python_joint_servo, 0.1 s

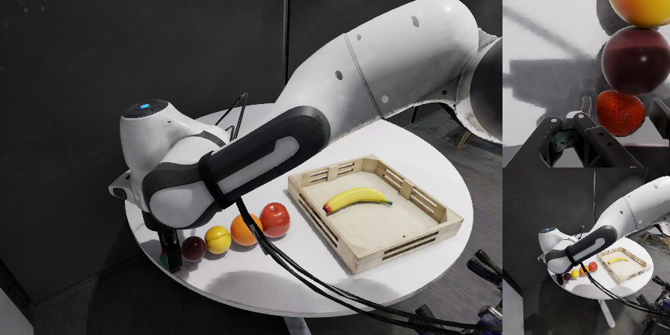R joints 22 74 23 -52 -26 126 -36, 656 451 17, 5 4 -100, -99 17 -4, 61. Camera 199 536 531, 69 -45 -56, -56 -82 -3
arm.servo_j([0.391, 1.285, 0.395, -0.911, -0.454, 2.197, -0.631])
arm.gripper.move(0.061)

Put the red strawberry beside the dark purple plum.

arm.servo_j([0.380, 1.239, 0.402, -0.951, -0.452, 2.188, -0.626])
arm.gripper.move(0.085)
